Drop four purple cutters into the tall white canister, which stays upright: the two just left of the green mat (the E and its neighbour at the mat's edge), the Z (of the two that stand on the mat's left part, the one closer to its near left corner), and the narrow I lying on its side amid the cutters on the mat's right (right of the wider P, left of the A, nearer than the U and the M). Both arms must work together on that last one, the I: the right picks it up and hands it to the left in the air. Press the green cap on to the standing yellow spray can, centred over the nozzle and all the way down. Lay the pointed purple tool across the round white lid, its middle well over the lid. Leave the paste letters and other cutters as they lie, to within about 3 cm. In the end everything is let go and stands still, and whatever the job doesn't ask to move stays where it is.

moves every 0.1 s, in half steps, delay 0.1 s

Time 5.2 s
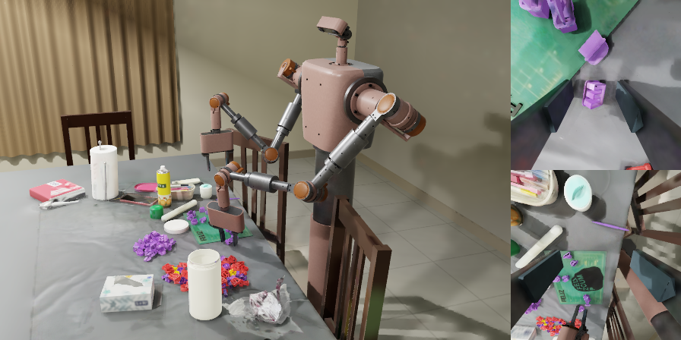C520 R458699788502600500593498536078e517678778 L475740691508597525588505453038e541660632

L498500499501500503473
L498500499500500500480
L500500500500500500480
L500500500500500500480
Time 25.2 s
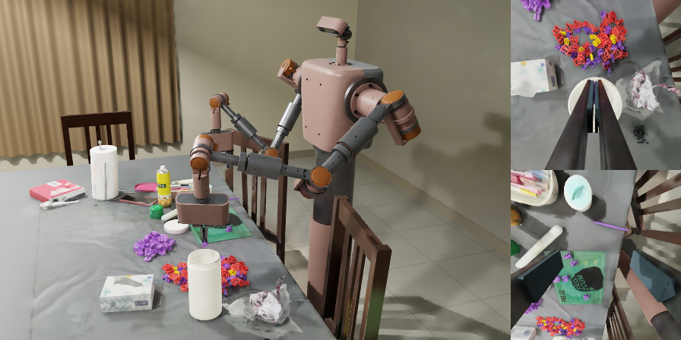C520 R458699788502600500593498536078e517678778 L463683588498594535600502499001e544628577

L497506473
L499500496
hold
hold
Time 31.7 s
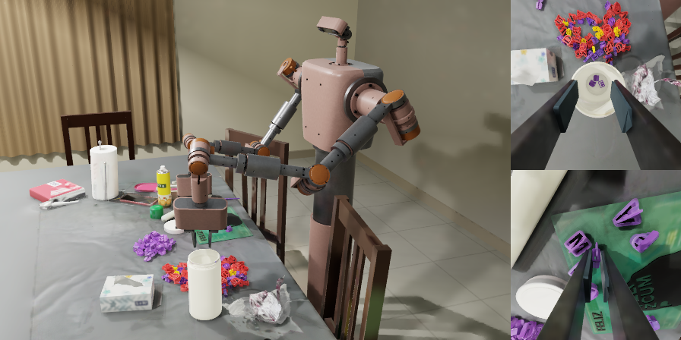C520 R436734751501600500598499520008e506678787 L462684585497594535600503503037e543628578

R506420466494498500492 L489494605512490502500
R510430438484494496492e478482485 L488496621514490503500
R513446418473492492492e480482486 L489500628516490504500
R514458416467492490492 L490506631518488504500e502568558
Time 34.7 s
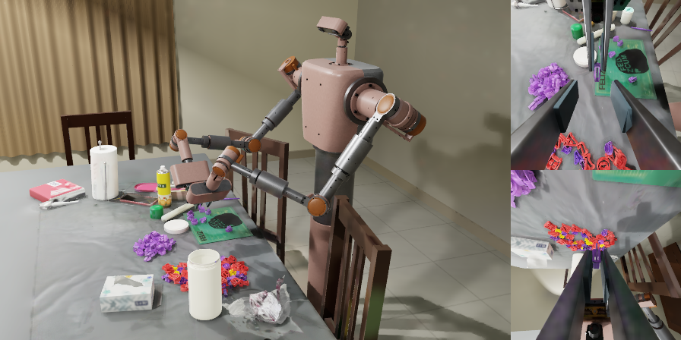C520 R448699689529571436591500541008e497666774 L450697681471570565592501540037e549665613

L493538531e490492498
L493530525e488486487
L493524519
L494514511
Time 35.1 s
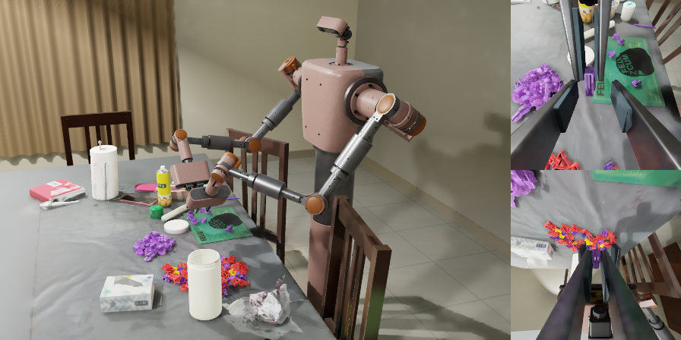C520 R448699689529571436591500541008e497666774 L449704688472570565592501540037e548664615

L498506506
Le495490485
Le495490483
hold
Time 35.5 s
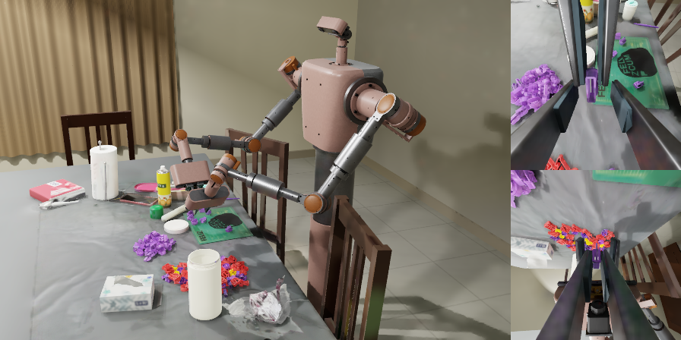C520 R448699689529571436591500541008e497666774 L448705689471570565592501539037e547663614

hold
hold
hold
L500500500500500500464
L500500500500500500464
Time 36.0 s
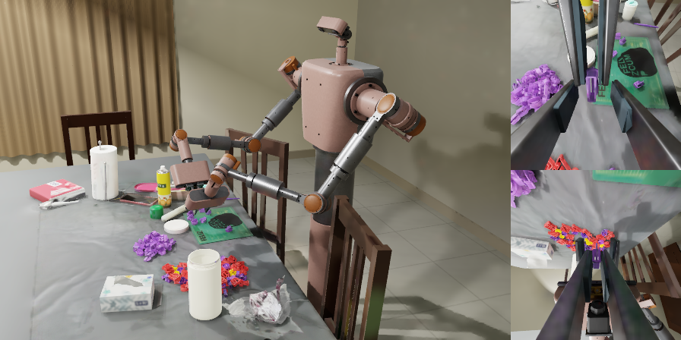C520 R448699689529571436591500541008e497666774 L448705689471570565592501539026e547663614

L500500500500500500485
L500500500500500500493
L500500500500500500493
L502500501500500500493
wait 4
R500498500498500499518
R500498500498500499518
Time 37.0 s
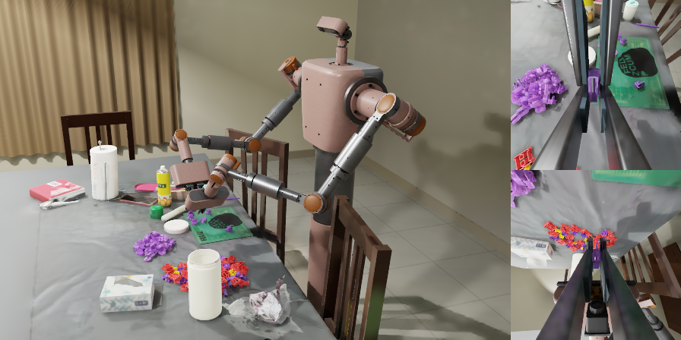C520 R448699689529571436591500541014e497666774 L448706689471570565592501540009e547663613

R496488511500500500506
R492476523e485502524 Le492486480
R485462535e476500532 L506484485498502499493e492478465
R480454544 L511470466494504498493
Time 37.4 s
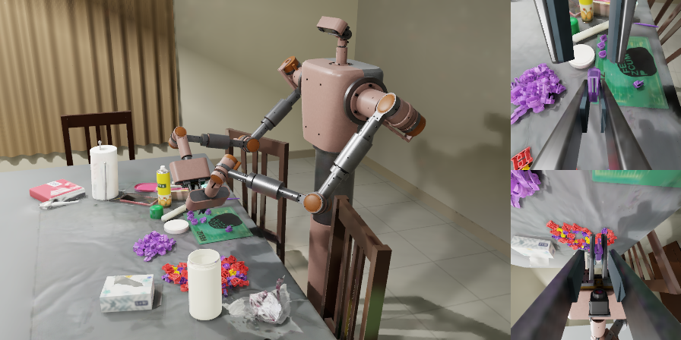C520 R447695692529571436591499541026e495666776 L449706689472571565592500539009e547662611

R483462534 L515456435492506497493
R487472523 L519448413490508498493
R493486512 L515454390485510499493
R499496504e491502518 L512464379486510497493
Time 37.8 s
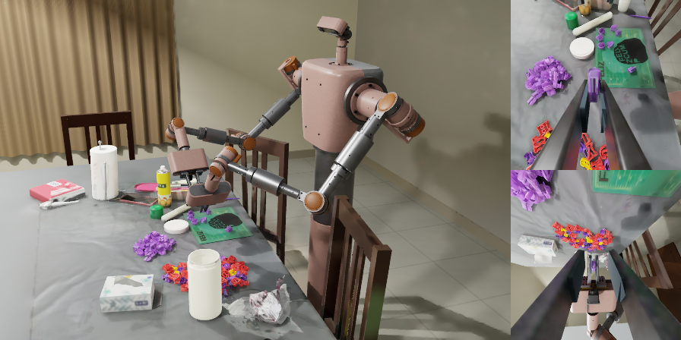C520 R444689698529571436591500541026e491665780 L453697674477576561594501534009e546656601

Re493504519 L510468374487508495493
L510470374486508497493
L510470374486510497493e502460454
L510468374487510495493e499460461
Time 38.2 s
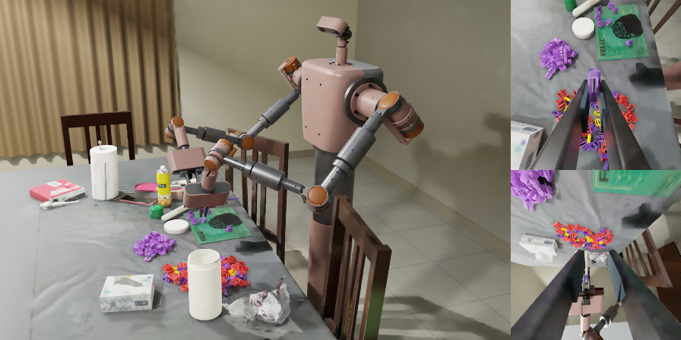C520 R444689699529571436591500541026e490665782 L455691648483582555597503525009e546647588

L509468376489508496493
L509470376488508498493
Re492502516 L510480374486506497493
Re491502518 L511486372486506497493
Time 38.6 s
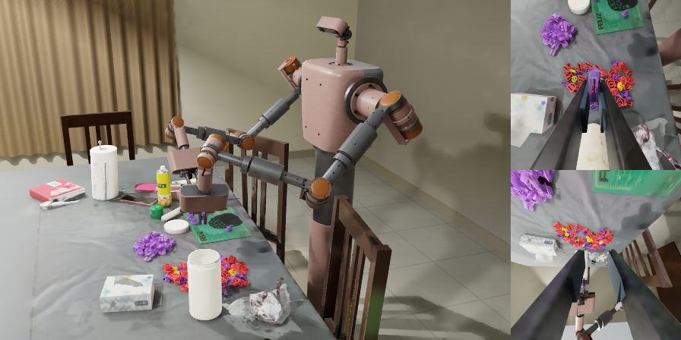C520 R444688698529571436591500541026e490665782 L458685622490588547599503517009e545638581

L513496373487508495493
L513504371487508495493e495464485
L511512383488506498493e495472492
L511518395491504497493
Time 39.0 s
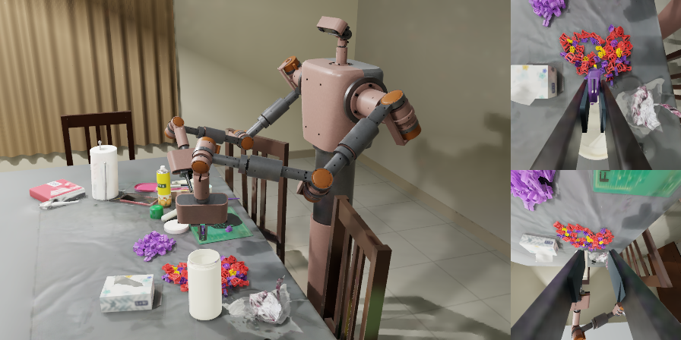C520 R444688699529571436591500541026e489665784 L461686595495592539600501508009e545629576

L507516424492502497493
L504510448494500498493
Re495502513 L501504475
Re496502511 L498500493
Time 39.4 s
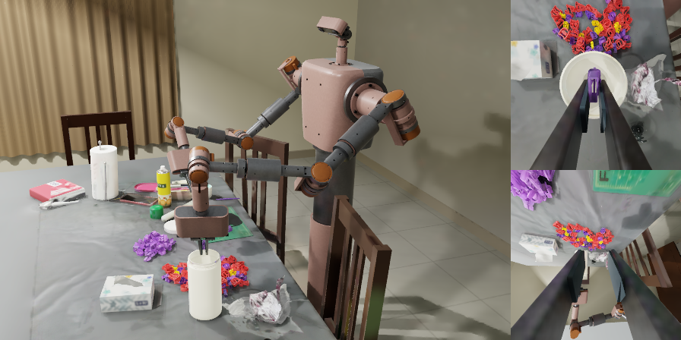C520 R444688698529571436591500541026e489665784 L463689581498594535600500506009e544625575

L496498499
L497498497
hold
L497498497
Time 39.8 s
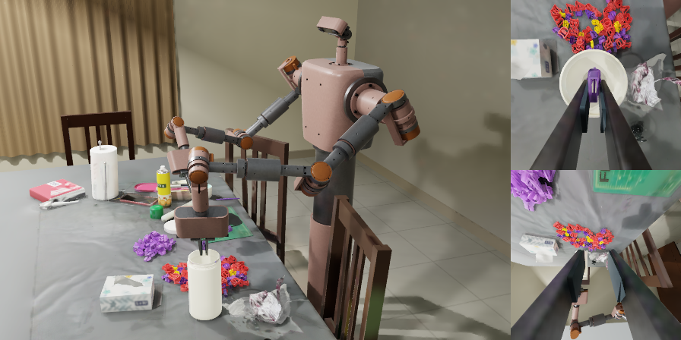C520 R444688699529571436591500541026e488665785 L463689581498594535600500506009e544625575

hold
hold
hold
L500500500500500500539
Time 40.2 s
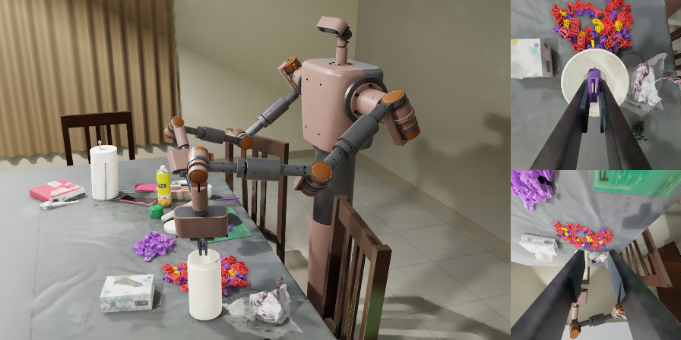C520 R444688699529571436591500541026e488665785 L463689580498594534600500506009e544624575

L500498500500500500539
L500480494500500500521
L500462487
L501442479
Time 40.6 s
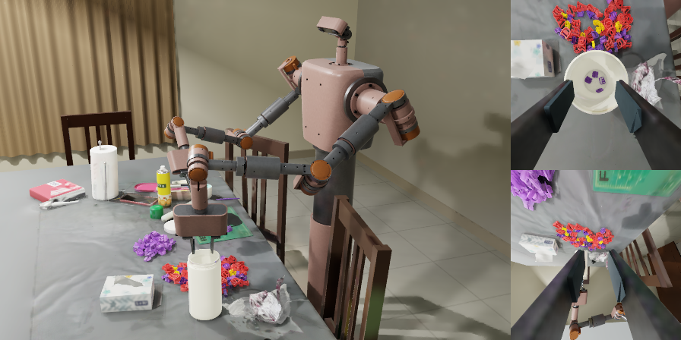C520 R444688699529571436591500541026e488665785 L462686580498594534600500505047e543623574

L501428473
L499442478e490476503
L498460487e492488505
L500480494
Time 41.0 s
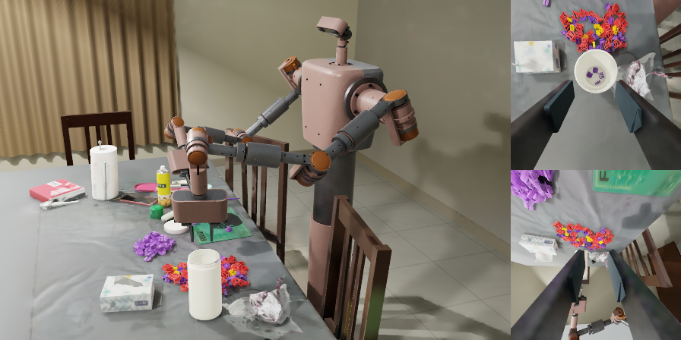C520 R444688699529571436591500541026e488665785 L463674575498594534600500506047e542616573

L499490497
hold
hold
hold
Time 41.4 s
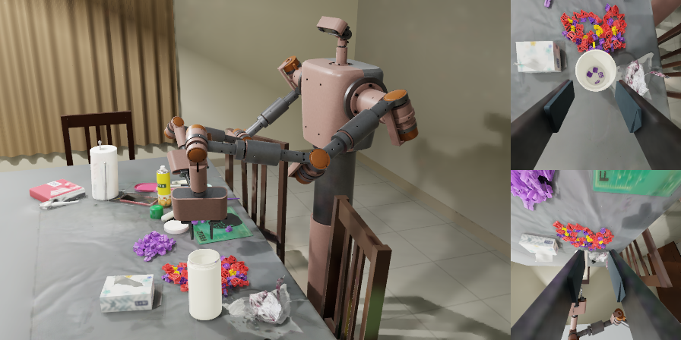C520 R444688699529571436591500541026e488665786 L463672574498594534600500506047e542615574

hold
R492502510501500504500e499502508
R475506533502496518500e491506531
R456512567509490533500e482508561
R446520600515484546500e476508594
R448526624520476556500e477506620
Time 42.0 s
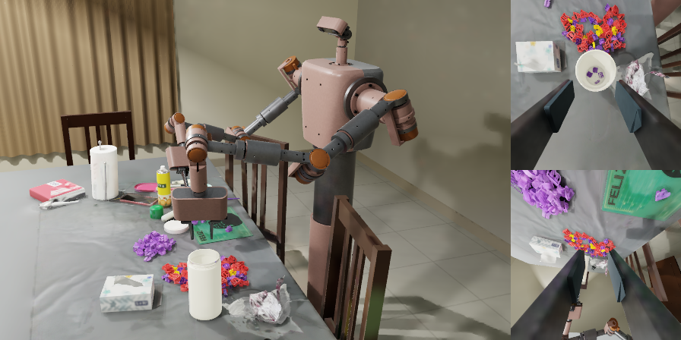C520 R437689708519577440588514546026e485666795 L463672574498594534600500506047e542615574

R459534641527466561500e480500642
R481546655532458557500e487490657
R510558665539450551500e496480667
R539570672542442541500e510468670
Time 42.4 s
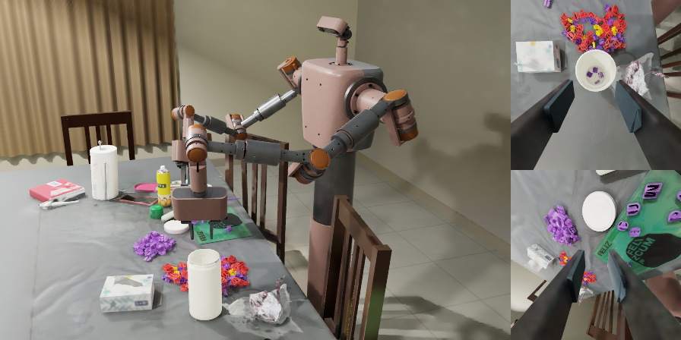C520 R431697737497591458559535573026e482665824 L463672574498594534600500506047e542615574

R569580677543438528500e522458668
R593584677543440516500e532450657
R608578671538446506500e540446640
R614568655533452497500e543446620
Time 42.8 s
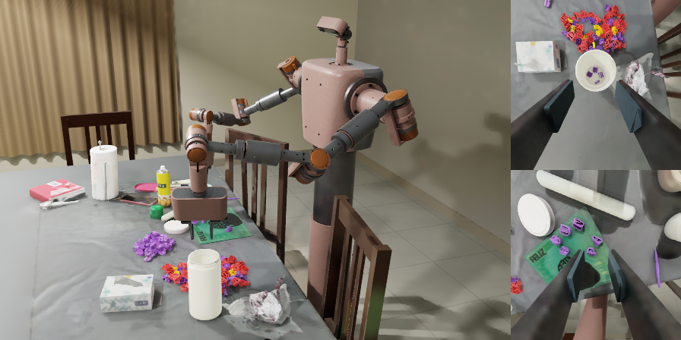C520 R446713772492598484513517598026e486657856 L463672574498594534600500506047e542615574

R609552634526460493500e541452596
R589536601518470492500e535462568
R555520560511484493500e522476540
R521508525505496498500e508490514
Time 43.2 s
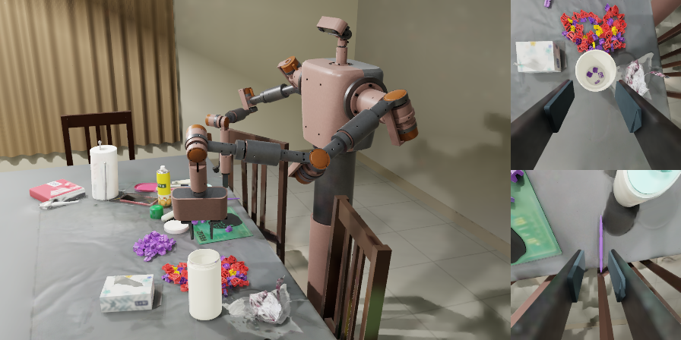C520 R466723797499600500487500599026e493648875 L463672574498594534600500506047e542615574

R504502506
hold
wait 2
R499520497
R499542497
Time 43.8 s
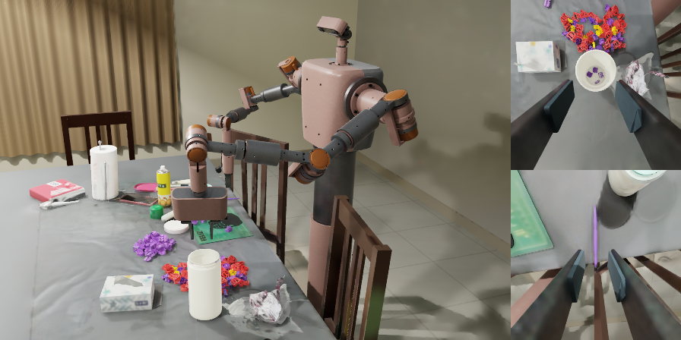C520 R468724798499600500486500599026e495648876 L463672574498594534600500506047e542615574

R500558500
R500568500499500497500e526540486
R502552501e528540487
R506536500
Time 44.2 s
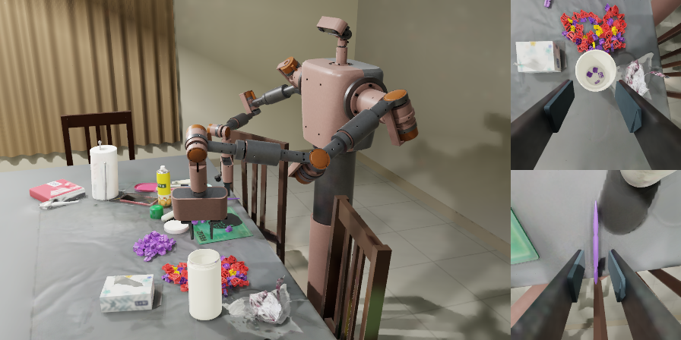C520 R468736799500600500485500599026e497652874 L463672574498594534600500506047e542615574

R503524499
R500518500
R500512500
R500506500e511516493
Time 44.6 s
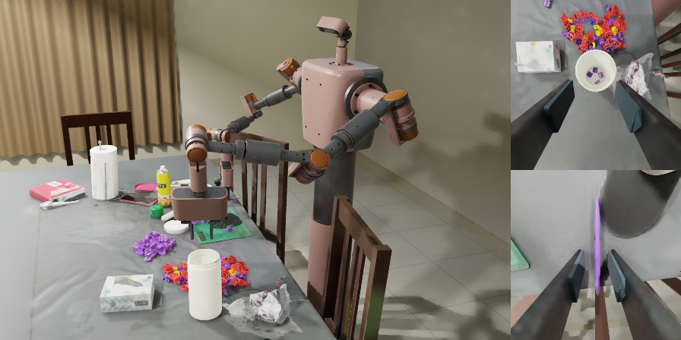C520 R467740798500600499486501599026e500655873 L463672574498594534600500506047e542615574

Re511514493
hold
hold
hold
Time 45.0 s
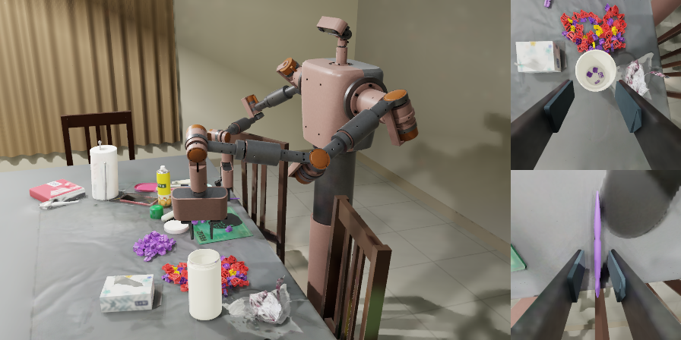C520 R467741798500600499486501599026e501657873 L463672574498594534600500506047e542615574

R500500500500500500474
R500500500500500500474
R500500500500500500495
R500500500500500500495
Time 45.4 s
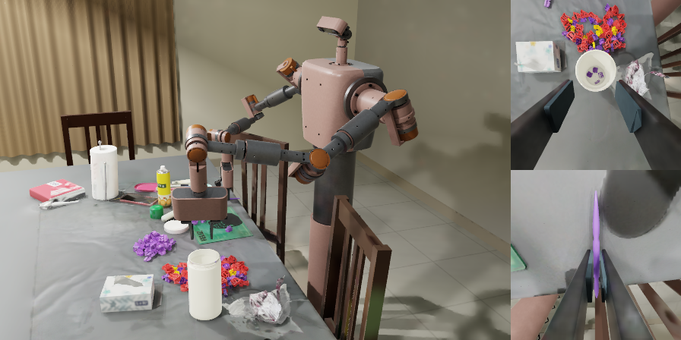C520 R467741798500600499486501599006e501657873 L463672574498594534600500506047e542615574

R500500500500500500495
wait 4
R500478500
R500456500
R495426490
R485402482
R464420448499504502495
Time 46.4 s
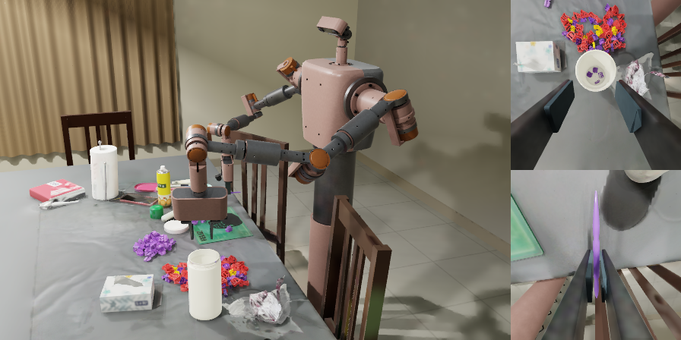C520 R468730797502600500485500599006e498655871 L463672574498594534600500506047e542615574

R444446420499506502495
R435474399499508502495
R431494392500512500495
R432502390500512500495
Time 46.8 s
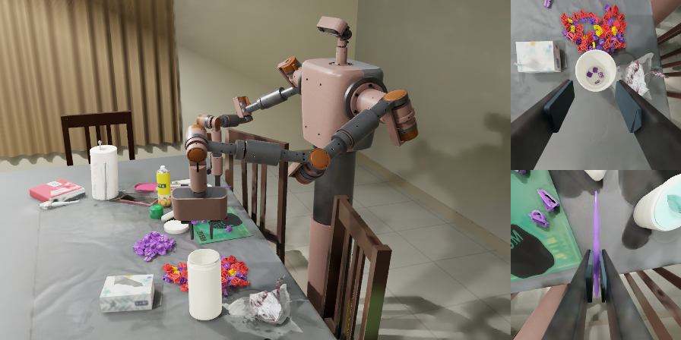C520 R456720781500600500492500600006e486657856 L463672574498594534600500506047e542615574

R432502390500512500495
R431500392500512500495
R432500390500512500495
R434502390500512500495
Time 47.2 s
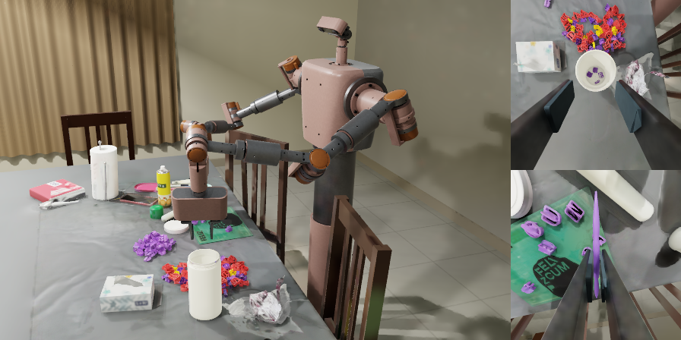C520 R442721759501600501501499600006e476658832 L463672574498594534600500506047e542615574

R433502392499512502495e481492372
R433508392499508502495e489488366
R435512387498508499495
R446528408
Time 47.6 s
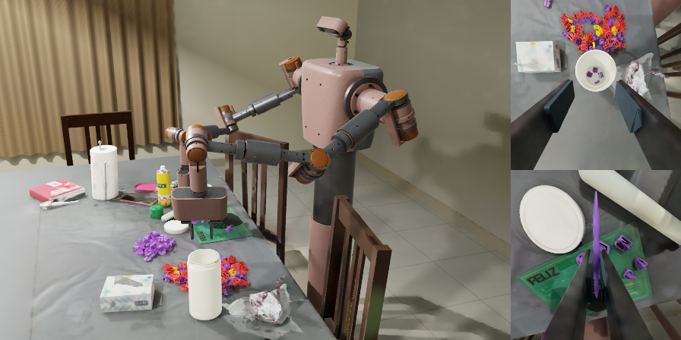C520 R427723737500600501509499600006e471655807 L463672574498594534600500506047e542615574

R456544428
R473550456
R489550479
R498536489e517504466
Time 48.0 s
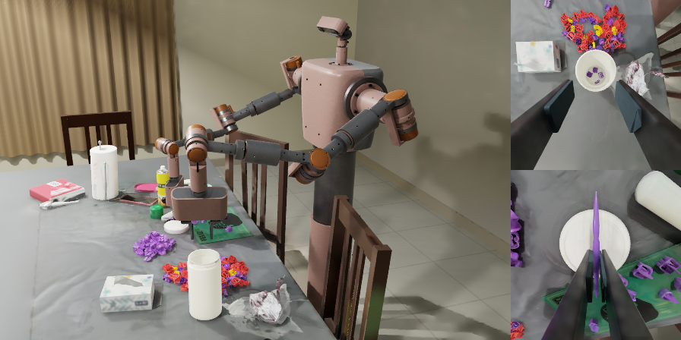C520 R419732723500600500510500599006e472650787 L463672574498594534600500506047e542615574

R499524496e515506478
R499512496
R501506498
hold
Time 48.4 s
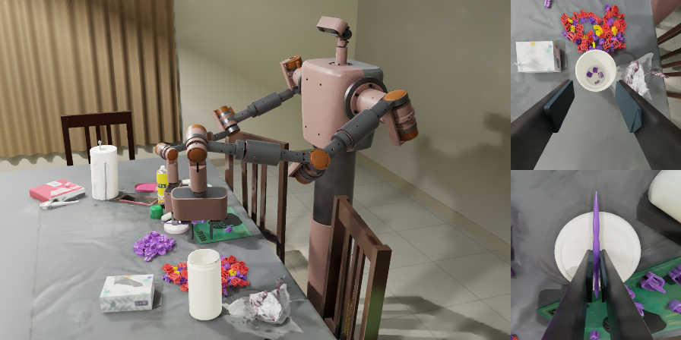C520 R418736723500600501511499599006e474650783 L463672574498594534600500506047e542615574

hold
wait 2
R500498500500500500540
R500498500500498500540
R498476499500500500540
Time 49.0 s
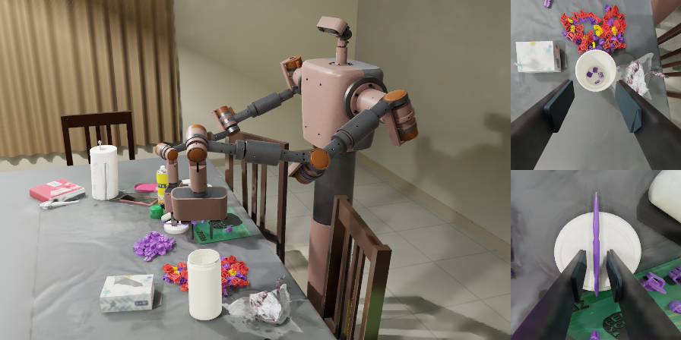C520 R418736723500600501510500599033e473650783 L463672574498594534600500506047e542615574

R500454500500500500533
R488428510501506503519
R473410526502516505500
R455424547503528510500
